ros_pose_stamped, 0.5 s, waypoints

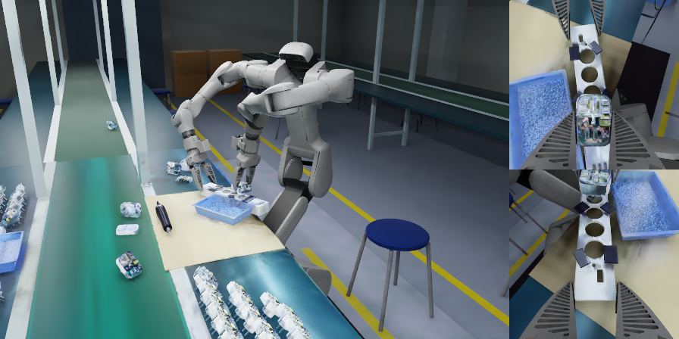R 12 -366 39, 2 48 -88, 100 -1 2, 74. L 16 -152 98, -3 -26 -97, -99 15 -1, 60. Base. Camera 1379 1072 840, -72 -61 -34, -65 76 0
right_pose: {position: {x: 0.0121, y: -0.3662, z: 0.0389}, orientation: {x: -0.689, y: -0.682, z: -0.183, w: 0.167}}
right_gripper: {position: 0.0738}
left_pose: {position: {x: 0.0163, y: -0.1525, z: 0.0982}, orientation: {x: 0.647, y: -0.751, z: 0.089, w: 0.096}}
left_gripper: {position: 0.0603}
base: {forward: 0.0000, left: 0.0000, turn_left: 0.000}

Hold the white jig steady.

right_pose: {position: {x: 0.0121, y: -0.3663, z: 0.0391}, orientation: {x: -0.689, y: -0.681, z: -0.184, w: 0.167}}
right_gripper: {position: 0.0674}
left_pose: {position: {x: 0.0158, y: -0.1531, z: 0.0842}, orientation: {x: 0.647, y: -0.751, z: 0.088, w: 0.097}}
left_gripper: {position: 0.0536}
